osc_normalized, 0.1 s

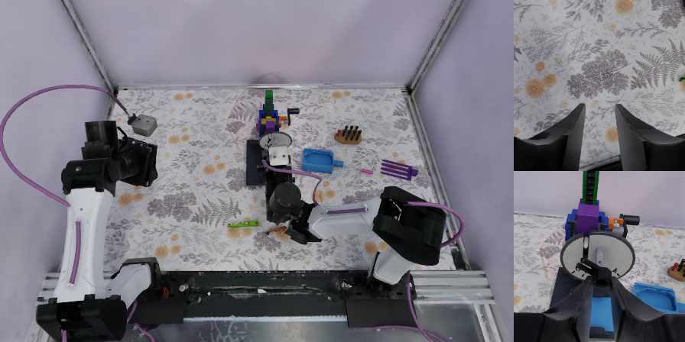R 300 -34 226, 100 0 8, -1 -99 13, 18. L 240 292 236, 63 -22 -74, -33 -94 0, 30. Camera -192 20 958, 51 0 -86, -1 -100 0

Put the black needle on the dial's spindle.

[0.005, -0.001, 0.000, 0.000, 0.000, 0.000, 0.86, 0.000, 0.000, 0.000, 0.000, 0.000, 0.000, 0.31]
